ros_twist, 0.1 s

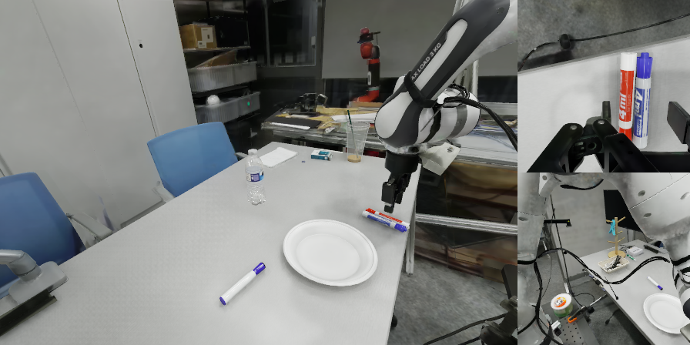R 433 -337 66, -2 0 -100, 23 97 -1, 58. Camera 422 323 469, 52 -73 -44, -83 -55 -7

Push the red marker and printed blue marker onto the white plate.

twist: {linear: {x: 0.000, y: 0.000, z: 0.000}, angular: {x: 0.00, y: 0.00, z: 0.00}}
gripper: {position: 0.058}
